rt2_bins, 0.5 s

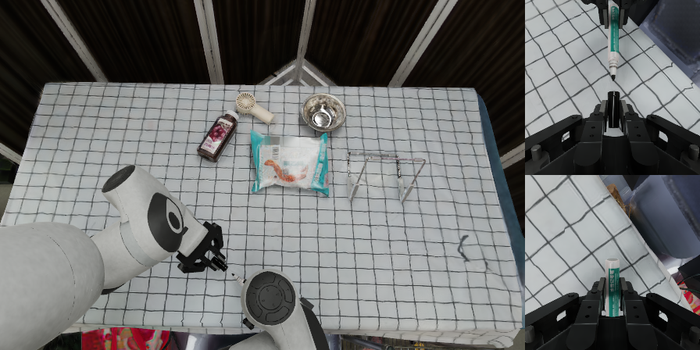R 245 -55 58, -1 0 -100, -82 57 1, 15. L 328 65 59, -31 -45 -84, -82 57 0, 14. Camera 240 -38 856, 37 0 -93, 4 -100 1

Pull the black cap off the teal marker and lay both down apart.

0 127 127 131 128 128 128 255 134 138 131 128 128 128 255
